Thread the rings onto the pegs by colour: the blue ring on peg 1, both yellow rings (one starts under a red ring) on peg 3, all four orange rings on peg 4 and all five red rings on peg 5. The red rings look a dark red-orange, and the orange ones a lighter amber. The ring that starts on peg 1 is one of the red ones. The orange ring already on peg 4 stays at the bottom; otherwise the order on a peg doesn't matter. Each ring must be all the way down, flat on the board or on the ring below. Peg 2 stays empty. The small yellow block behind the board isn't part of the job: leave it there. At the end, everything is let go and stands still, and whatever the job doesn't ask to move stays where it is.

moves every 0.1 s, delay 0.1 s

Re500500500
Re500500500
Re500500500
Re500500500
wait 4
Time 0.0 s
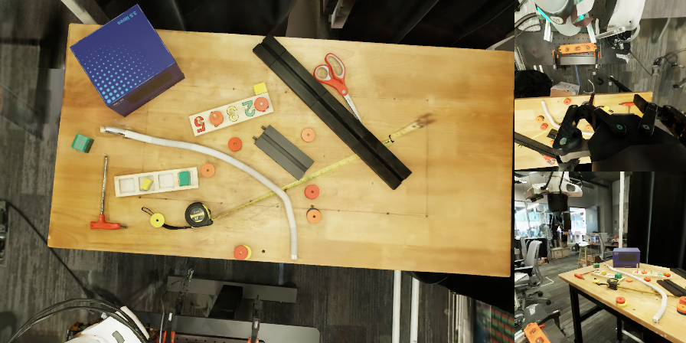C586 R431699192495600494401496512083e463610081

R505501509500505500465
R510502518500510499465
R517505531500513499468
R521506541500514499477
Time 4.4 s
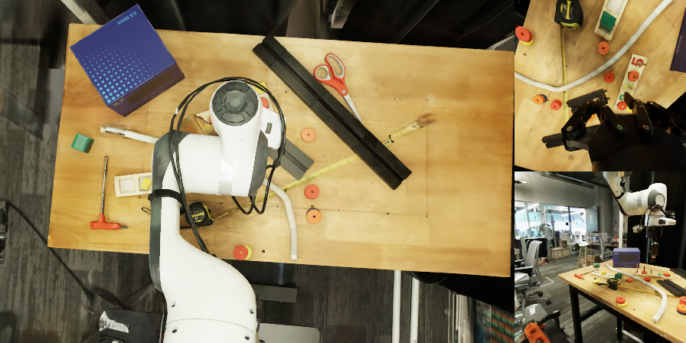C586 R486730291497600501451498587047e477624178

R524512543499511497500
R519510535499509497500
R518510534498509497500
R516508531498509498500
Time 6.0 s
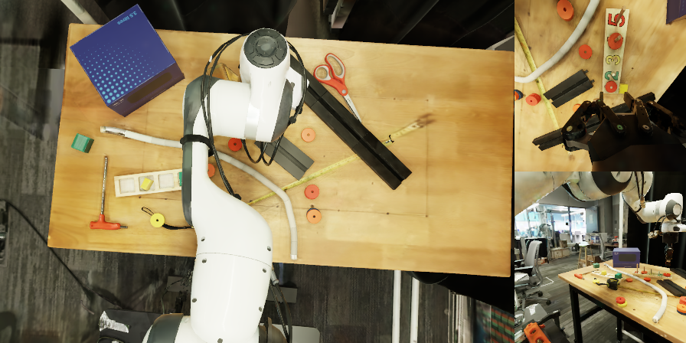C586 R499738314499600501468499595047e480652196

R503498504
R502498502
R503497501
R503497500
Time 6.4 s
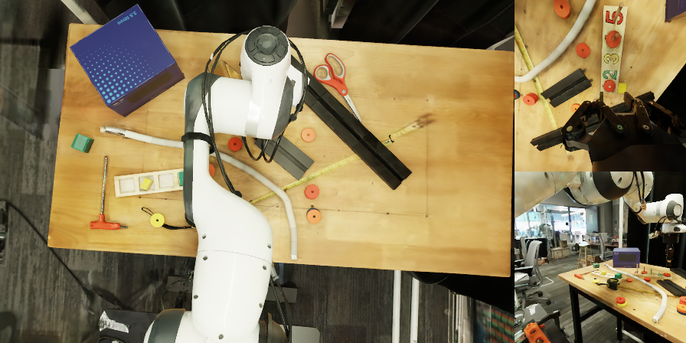C586 R499738315499600501468499595047e480655197

R502498500
hold
hold
hold
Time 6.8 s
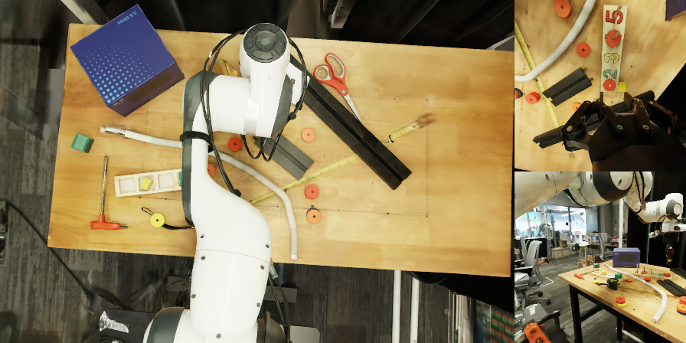C586 R499738315500600500469500595047e480656197

hold
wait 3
R498503499
R496508498
R496518498
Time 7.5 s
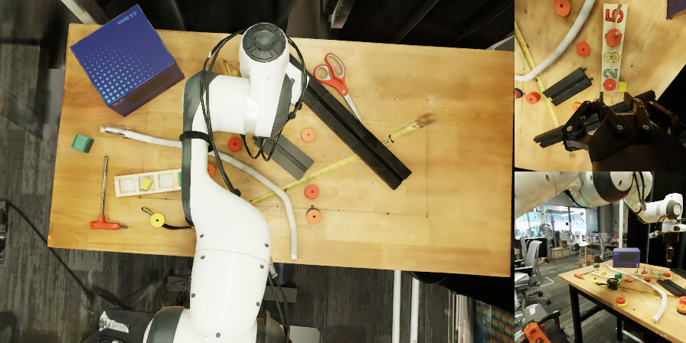C586 R499738315500600500469500595047e480656197

R496527499
R497531500
R499531501
R500526501
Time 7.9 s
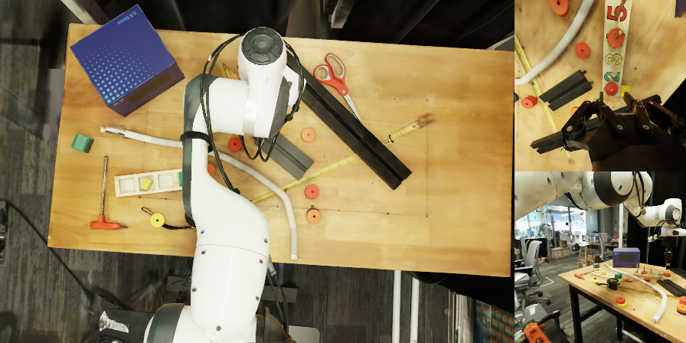C586 R498744315500600498469502595047e480658198

R500519501
R500514501
R500511501
R500511501
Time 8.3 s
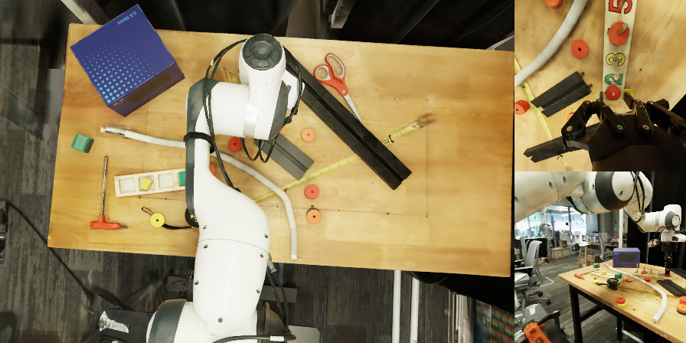C586 R498750315500600498469502595047e480661199

R500511501
R500512501
R499512501
R499509501
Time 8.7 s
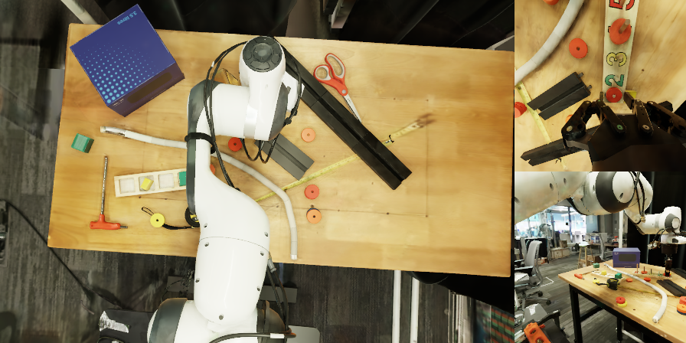C586 R498753315500600498469502595047e480662199

R499506501
R500504501
R500504501
R500504500
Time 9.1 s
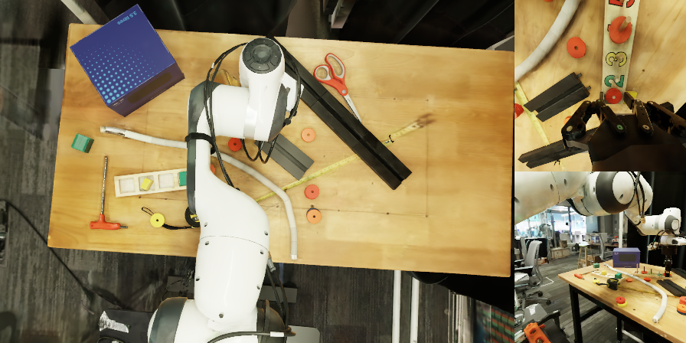C586 R498754315500600499469501595047e480663199

R500504498
R500503497
R500503497
R500501497500500500460
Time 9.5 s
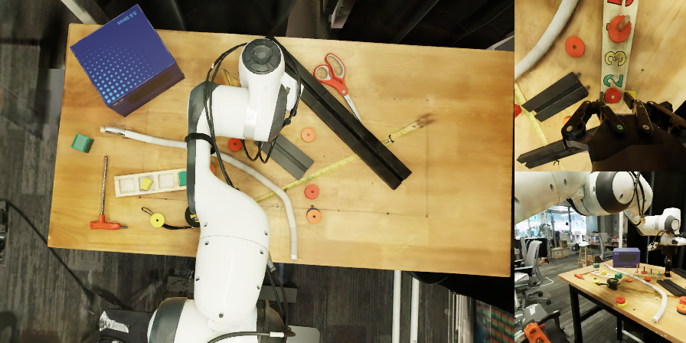C586 R498754316500600500469500595047e480663199

R500498497500500500460
R499498497500500500460
R498500497500500500464
R498500497500500500464
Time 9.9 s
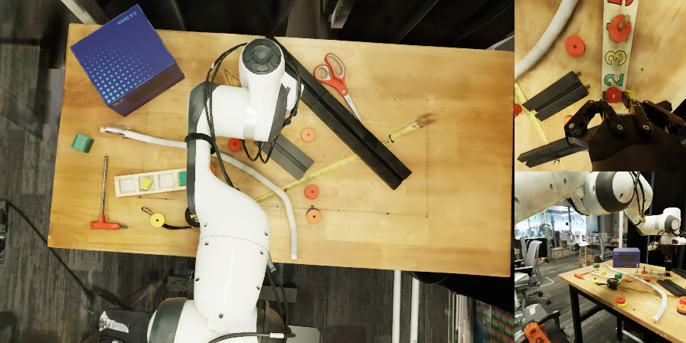C586 R499753316500600500469500595036e480662199

R498500497500500500464
R498500497
R498500497
R499500497
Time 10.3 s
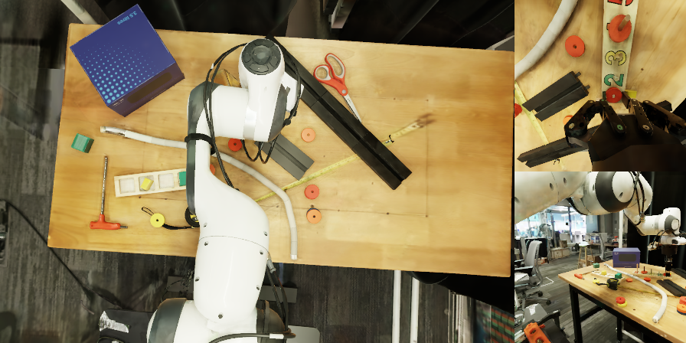C586 R499753316501600500469500595036e480662199

R499500497
R499500497
R499500497
R499500497
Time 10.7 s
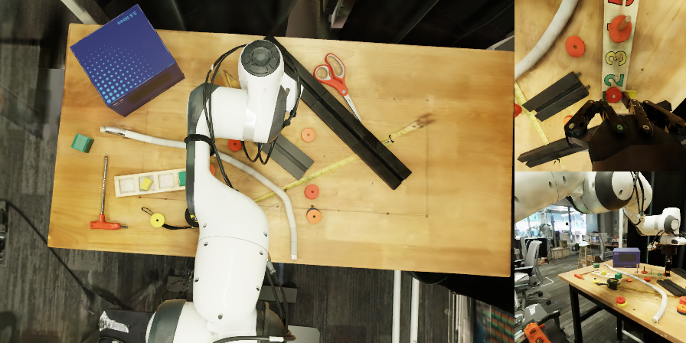C586 R499753316501600501469500595036e480661199

hold
hold
R500497499
R500495499
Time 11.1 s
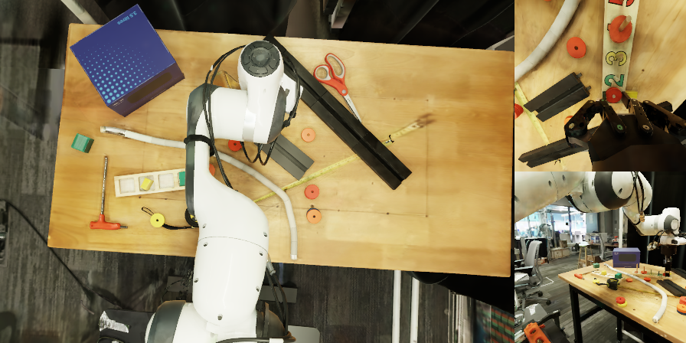C586 R498753315501600500469500595036e479660198

R500490499
R500485498
R500478499
R500471500
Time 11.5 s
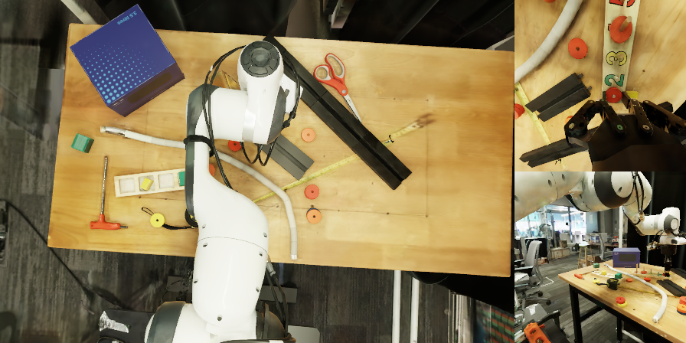C586 R498753314501600500469500595036e479659198

R488466496
R475465491
R474471490
R467474488
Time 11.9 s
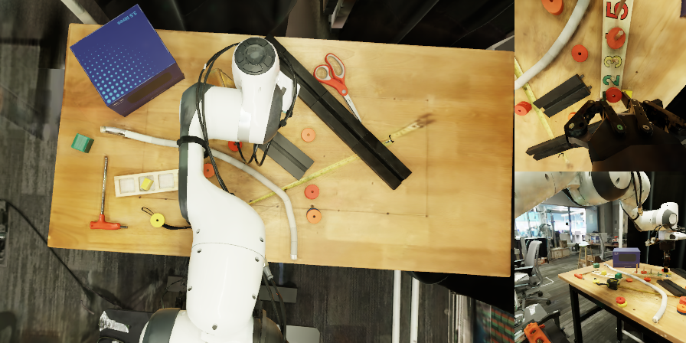C586 R495746314501600501469500595036e478654197

R464477486
R463479486
R460480486
R458481486
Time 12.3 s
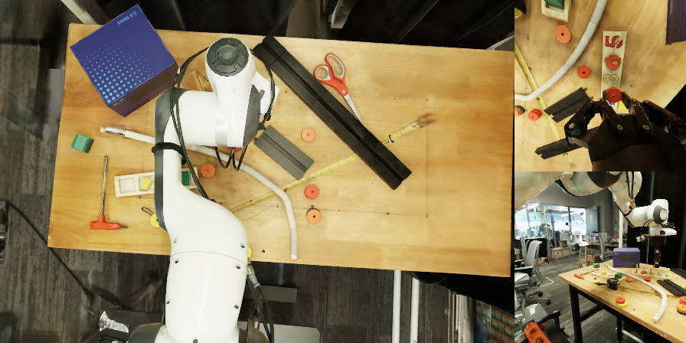C586 R484742310501600499469501595036e474646194

R459482487
R462485489
R467487491
R473490494
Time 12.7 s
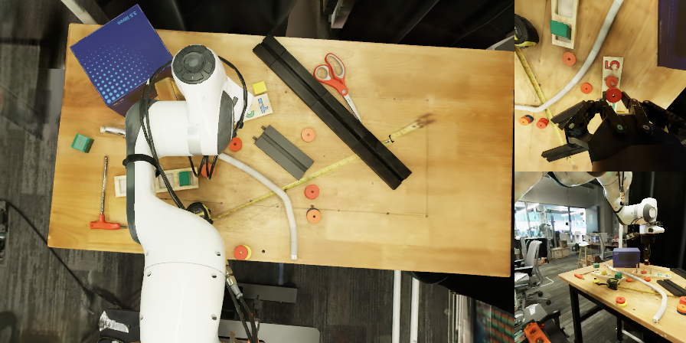C586 R471739306501600498469502595036e469640191

R478491496
R482491499
R488491502
R490492504
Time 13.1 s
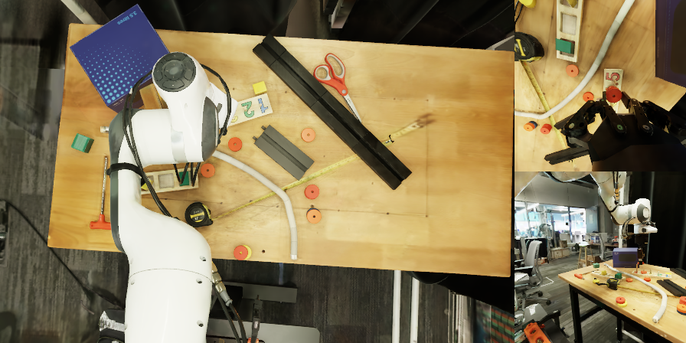C586 R465739302501600498469502595036e466636189

R491493505
R490494505
R489495505
R488495505
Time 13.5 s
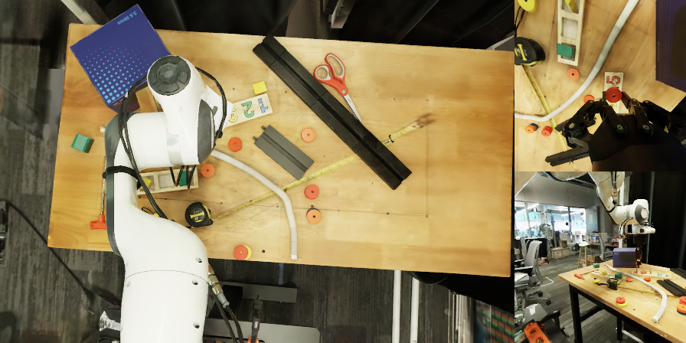C586 R463740301501600498469502595036e466636188

R489494506
R492492507
R495491508
R497490509
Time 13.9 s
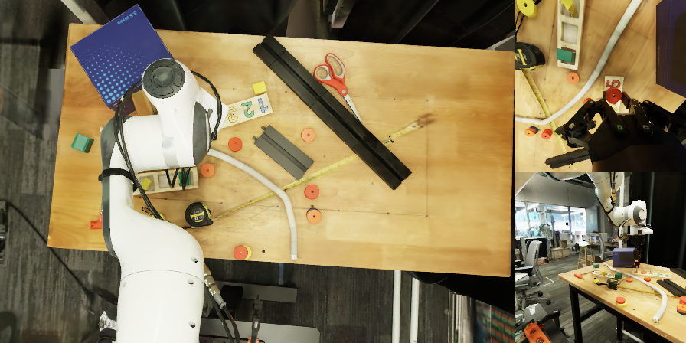C586 R461741301501600498469502595036e465635188

R497490509
R498491508
R499494507
R500497505
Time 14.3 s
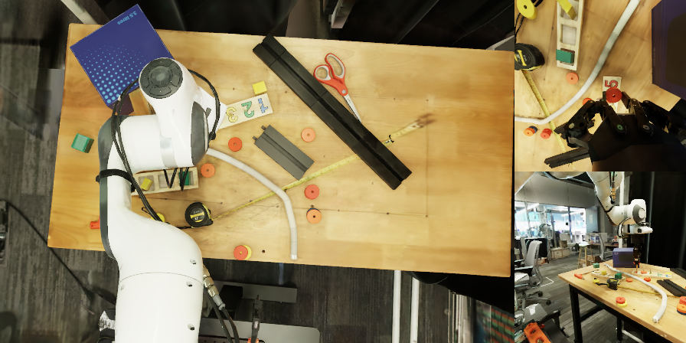C586 R460739302501600500469501595036e465635188

R501500504
R501501503
R500502503
R500502503
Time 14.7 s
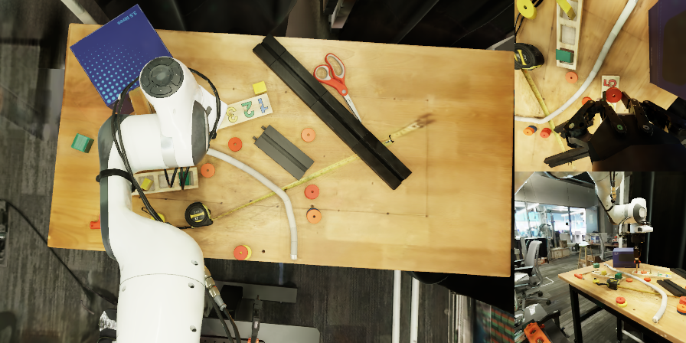C586 R460738302500600500469500595036e465634188

R500503502
R500503502
R500503501
R500502501
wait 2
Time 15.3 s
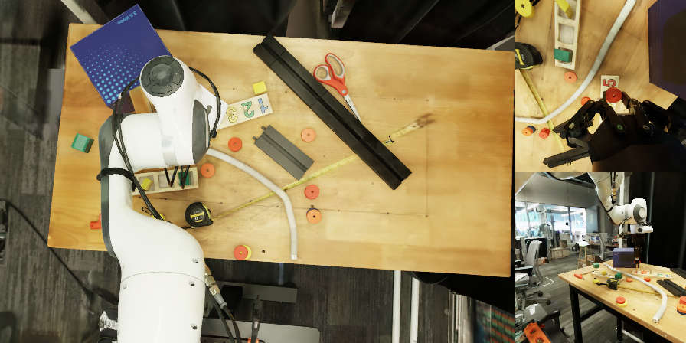C586 R460739303500600501469500595036e465635188

hold
hold
R500500498
R500500498
hold
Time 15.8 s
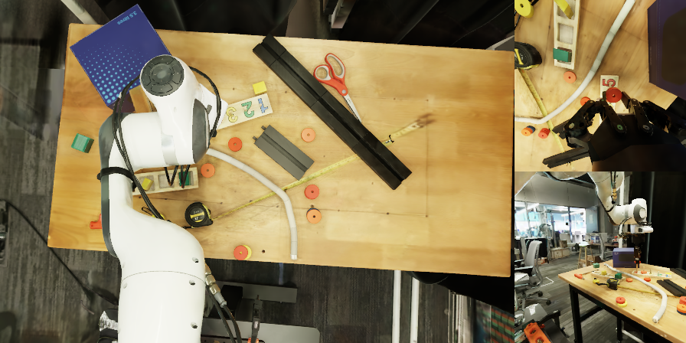C586 R460739303500600500469500595036e465635188

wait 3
R499500498
R498500497
R498500497
R498500497
R499500498
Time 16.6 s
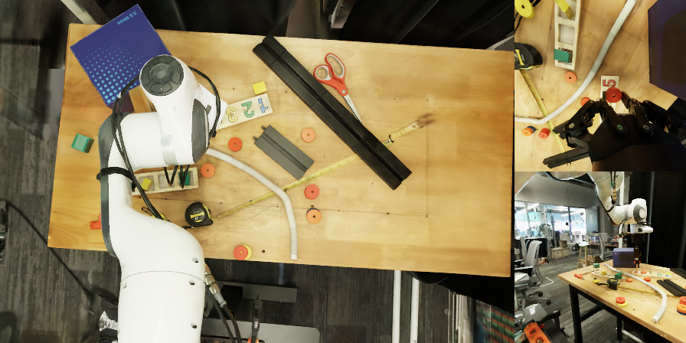C586 R460739303500600500469500595036e465635188

R499501498
R500501498
R500501498
R500502498
R500502498
R500502498
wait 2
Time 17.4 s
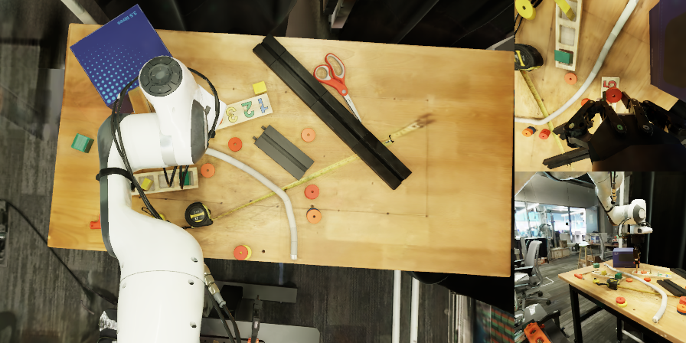C586 R459739302500600500469501595036e465635188

R501500501
hold
R501500501
hold
R501501501
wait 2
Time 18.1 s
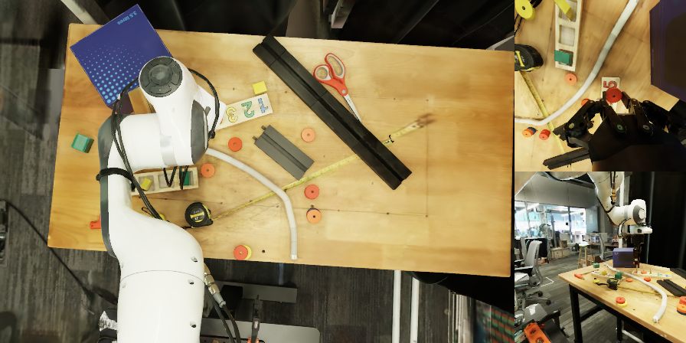C586 R459740302500600500469500595036e465635188

R501501500
hold
R500501500
hold
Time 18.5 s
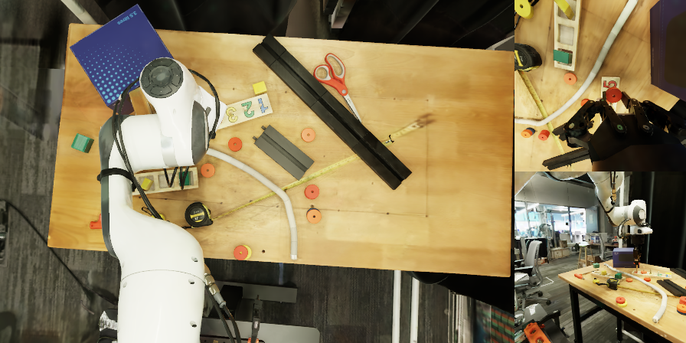C586 R459740302500600500469500595036e465635188

R500501500
hold
hold
R500501500
R500502500
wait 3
R500502500
hold
R500502501
R500502501
R500502501
R500502501
R499502501
R499503501
R500503501
R500503501
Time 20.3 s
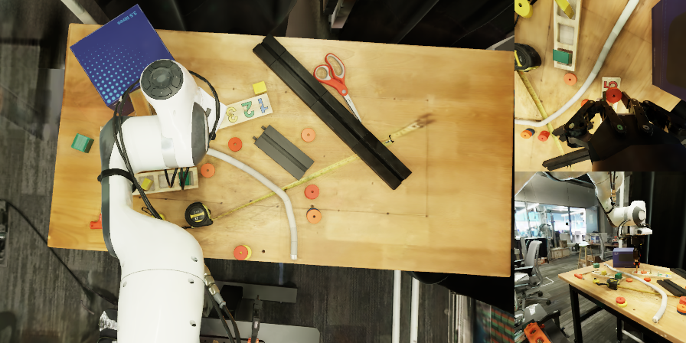C586 R459741302501600500469500595036e465635188

R500504501
R500504501
R500504501
R500504501
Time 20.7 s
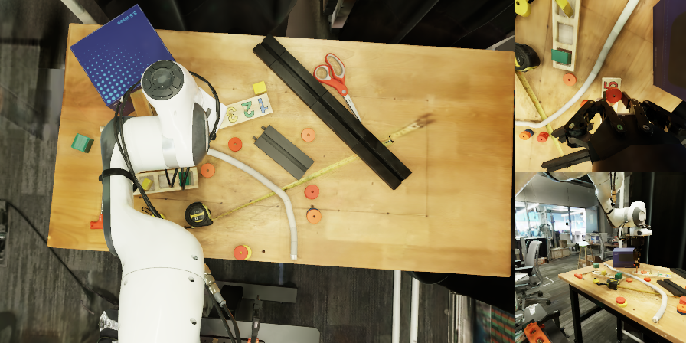C586 R459742302501600500469500595036e465636189

R500506501
R500507501
R500507500
R500507500
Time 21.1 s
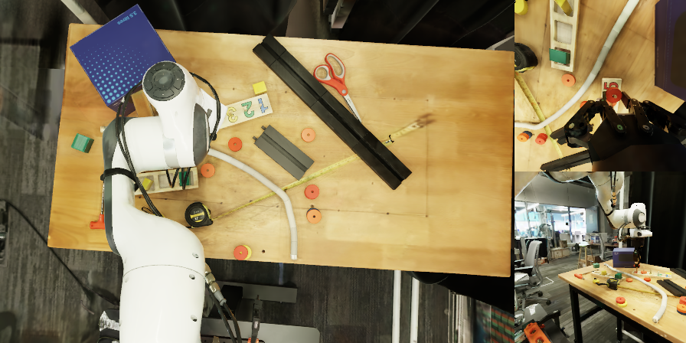C586 R459744302501600500469500595036e465637189

R500508500
R500506500
R500507500
R499507500
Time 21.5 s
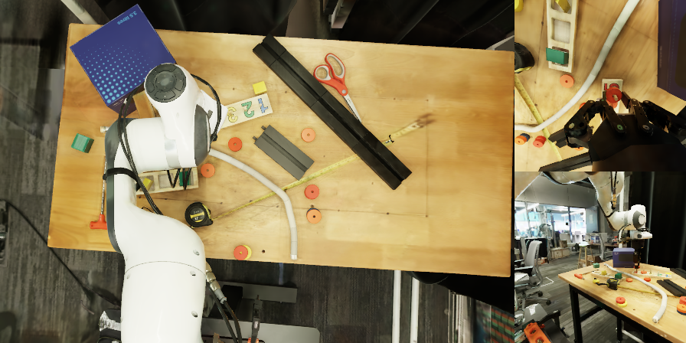C586 R459746302501600500469500595036e465638190

R499506500
R500507500
R500508500
R500506500
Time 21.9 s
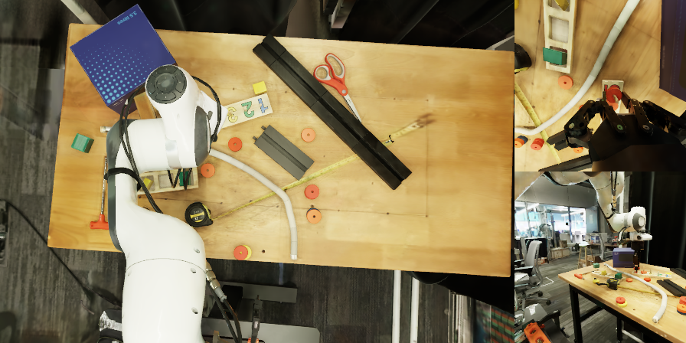C586 R459749302500600500469500595036e465639190

R500507500
R500507500
R500506500
R500507500
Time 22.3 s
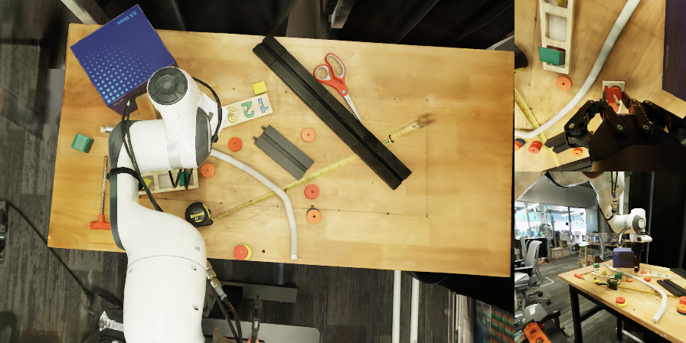C586 R459751302500600500469500595036e465640191

R500508500
R500506500
R500505500
R500504500
